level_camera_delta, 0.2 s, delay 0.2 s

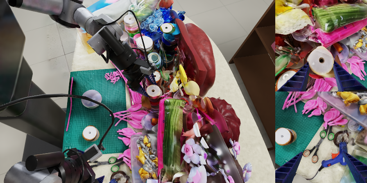R -173 763 60, 32 91 26, 64 0 -77, 100. L 48 704 341, 62 64 -45, -59 -1 -81, 53. Camera 886, -2 90 44, 100 2 0

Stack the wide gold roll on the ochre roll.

R500500500500500500501 L492470499500500500460
